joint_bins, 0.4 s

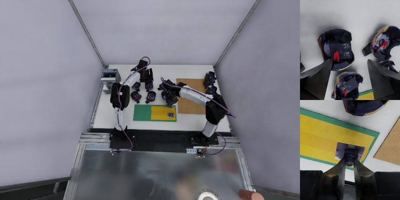R joints 44 103 79 -52 3 27, 253 -53 94, 21 13 -97, 28 -96 -6, 15. L joints -18 117 94 -30 7 -25, 474 120 107, 53 -29 -80, -1 -94 33, 64. Camera -182 57 966, 47 5 -88, 4 -100 -3

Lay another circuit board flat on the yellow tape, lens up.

129 129 108 151 129 129 0 128 128 130 126 128 128 190
